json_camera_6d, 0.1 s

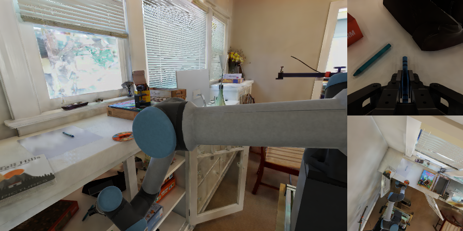R -325 425 773, -40 53 75, 81 -19 56, 7. Camera 270, -4 -96 -28
{"arm": {"position": [-0.325, 0.425, 0.773], "rotation": [-0.439, -0.829, 0.347, 0.805, -0.191, 0.562], "gripper": 0.007}}

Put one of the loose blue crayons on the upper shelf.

{"arm": {"position": [-0.326, 0.440, 0.782], "rotation": [-0.445, -0.823, 0.354, 0.805, -0.194, 0.560], "gripper": 0.000}}
